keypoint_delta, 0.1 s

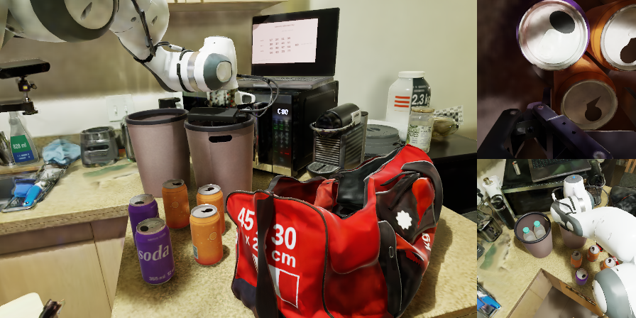R -50 322 888, 0 100 0, -92 0 39, 73. Camera 438, -2 33 94, 100 5 0

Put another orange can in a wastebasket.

R500500500496500502504500498
